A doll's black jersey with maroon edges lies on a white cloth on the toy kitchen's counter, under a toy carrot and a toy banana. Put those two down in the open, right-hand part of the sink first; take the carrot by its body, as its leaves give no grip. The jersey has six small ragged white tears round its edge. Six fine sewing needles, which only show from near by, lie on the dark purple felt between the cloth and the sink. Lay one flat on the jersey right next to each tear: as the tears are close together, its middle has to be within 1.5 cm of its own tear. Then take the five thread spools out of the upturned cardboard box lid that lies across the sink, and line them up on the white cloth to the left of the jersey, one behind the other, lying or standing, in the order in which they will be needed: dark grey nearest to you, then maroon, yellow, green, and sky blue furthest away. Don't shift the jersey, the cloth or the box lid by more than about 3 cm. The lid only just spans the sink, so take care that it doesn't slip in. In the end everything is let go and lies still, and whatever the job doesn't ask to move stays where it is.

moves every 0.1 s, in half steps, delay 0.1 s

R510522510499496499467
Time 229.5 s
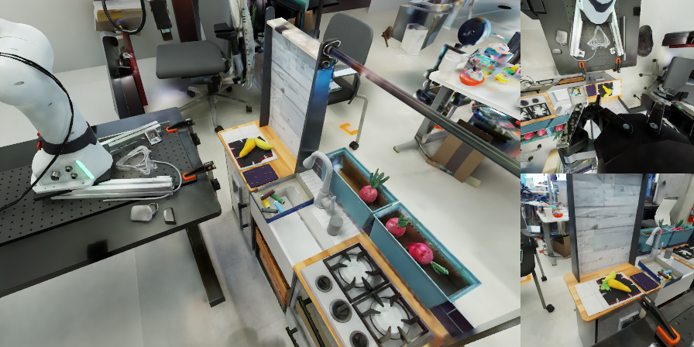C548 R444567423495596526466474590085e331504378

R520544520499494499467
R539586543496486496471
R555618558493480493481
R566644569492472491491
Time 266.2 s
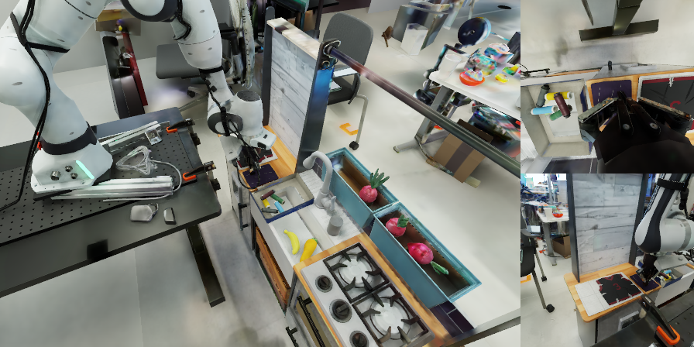C548 R493705434501600499466501594001e438543425

R484506507
R484506507
R484506507
R484506507
R484506507
R483506506
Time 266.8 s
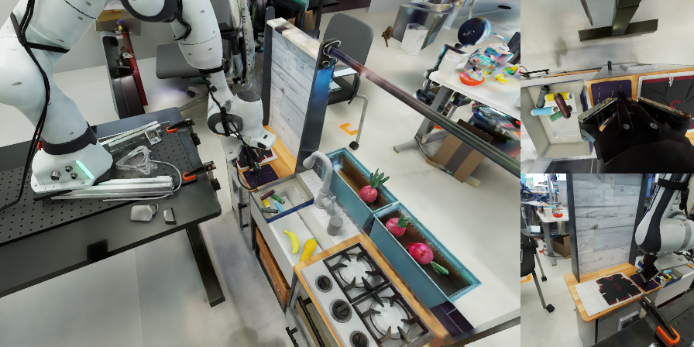C548 R493705434501600500467501594001e438543424

R483506506
R483494503
R482482501
R482460504
R480436506500496503499
R473422518500482503499
R465414530499466504499
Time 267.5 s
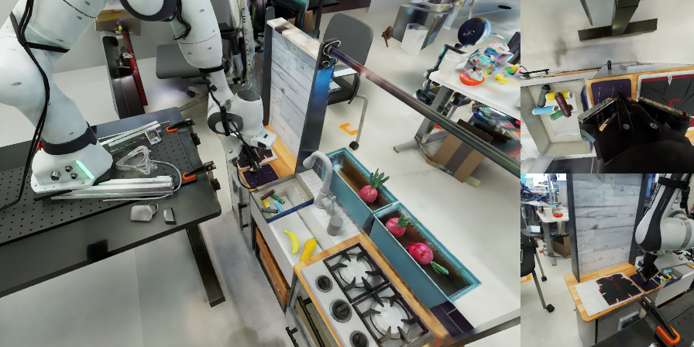C548 R494704434502600500467500594001e437542424

R449428548499440504499
R439444561497422506499
R430460569497408506499
R430468572497400506499
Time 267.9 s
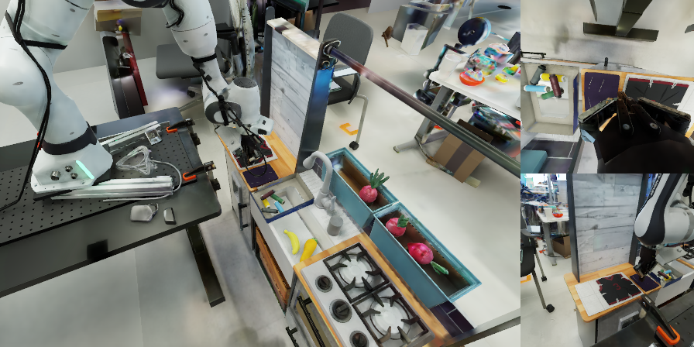C548 R491697442502600501443501582001e434536425

R436486566496402504499
R442502561497406503499
R453514547497424503499
R462526535497438503499
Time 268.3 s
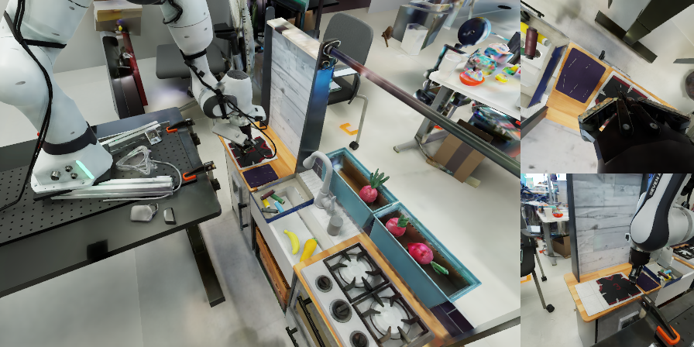C548 R483697453500600501413500549001e433536427

R476530518497458500499
R490530510499472499499
R499526507499482499499
R504520504499486499499
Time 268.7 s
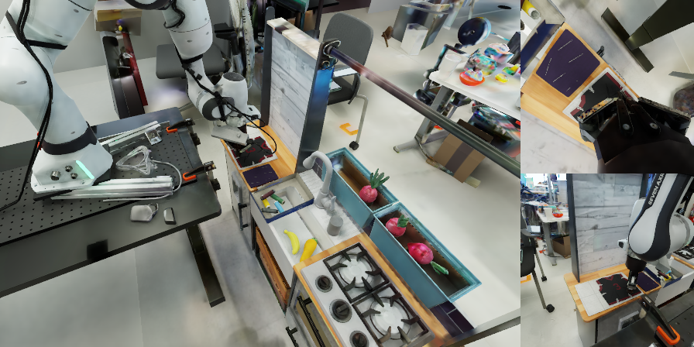C548 R479702456499600500405499532001e434539429

R506514503499488499499
R506512503500490497499
R504506501500490497499
R504504501500490497499
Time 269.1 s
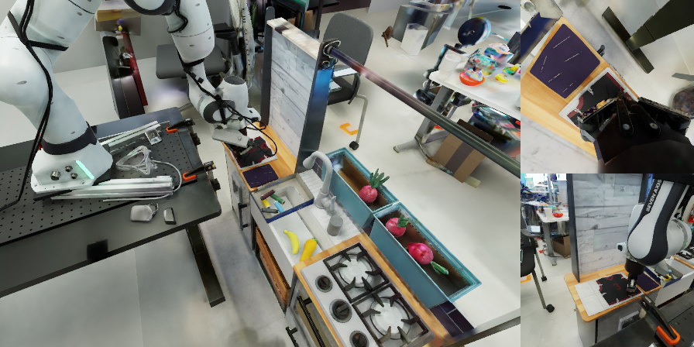C548 R479705457499600500405499531001e435541430

R503504503500492497499
R503504503500492497499
R503504503499492499499
R501504501499492499499
R503504500499492499499
hold
